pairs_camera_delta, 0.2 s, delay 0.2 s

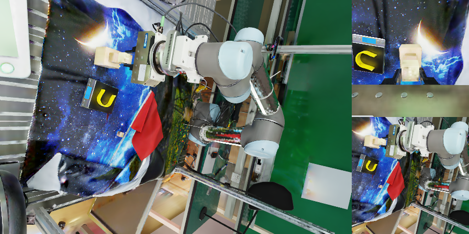R -153 -184 612, -79 -19 58, 17 -98 -9, 30. Camera 650, 79 19 -58

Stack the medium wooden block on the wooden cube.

position x=-15 y=-4 z=+11 rotation rx=+0.1 ry=+0.1 rz=-0.1 grip=-30
